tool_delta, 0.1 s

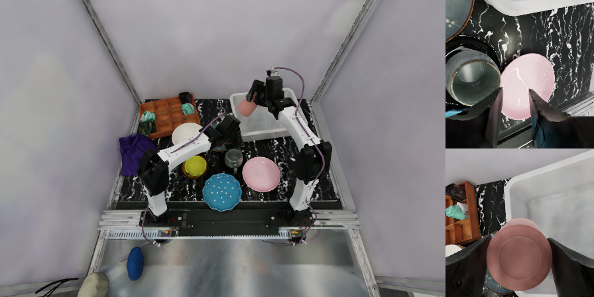R 157 695 703, -23 46 86, 92 38 5, 68. L 81 792 491, 46 74 49, 86 -52 -3, 29. Camera 971, 0 86 51, 100 0 0

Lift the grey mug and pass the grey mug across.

R468527555478502472460 L483479509521498510501
